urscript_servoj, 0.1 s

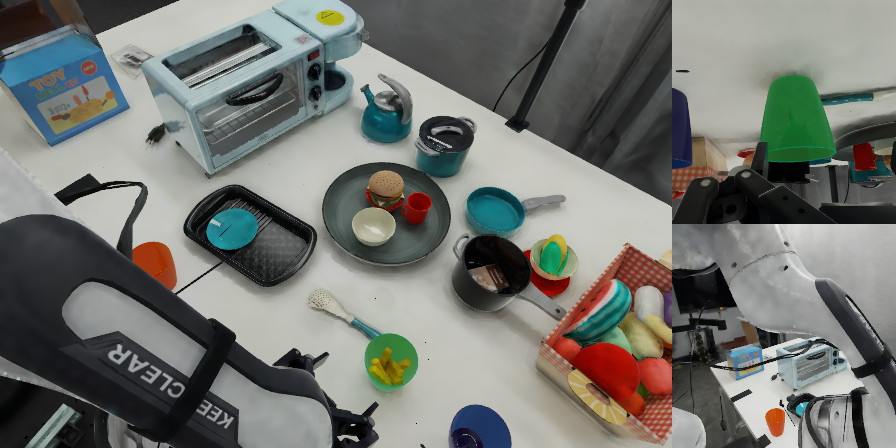R joints 46 17 -73 -156 132 133 -144, 434 -187 91, 77 3 -64, -1 100 4, 88. Camera 305 -293 688, 41 42 -81, 71 -70 0
servoj([0.8010, 0.2950, -1.2804, -2.7234, 2.3064, 2.3277, -2.5171])
rq_move(0)

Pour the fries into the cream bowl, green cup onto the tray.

servoj([0.7901, 0.3370, -1.2831, -2.7038, 2.3514, 2.2961, -2.5438])
